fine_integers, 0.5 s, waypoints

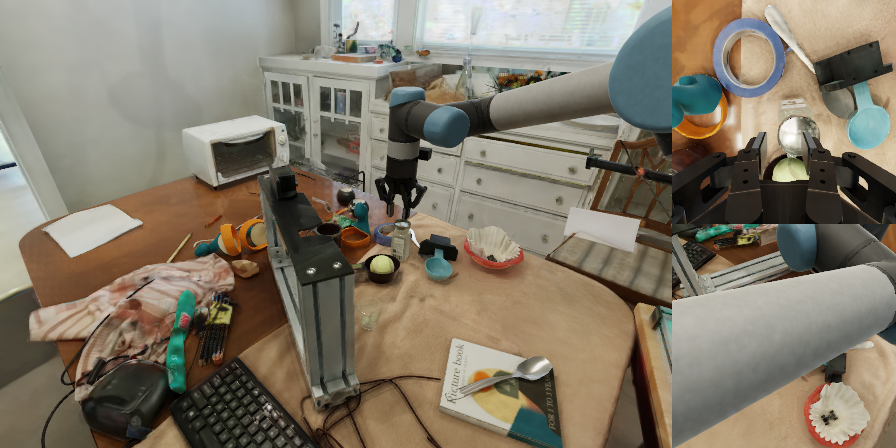R 766 -72 142, -2 1 -100, -97 -24 1, 32. Camera 295 576 579, 63 -58 -51, -68 -73 -2
76587,-7207,14178,24661,-19397,-284,3178

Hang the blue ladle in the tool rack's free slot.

76856,-7313,15719,24702,-19427,-131,7188
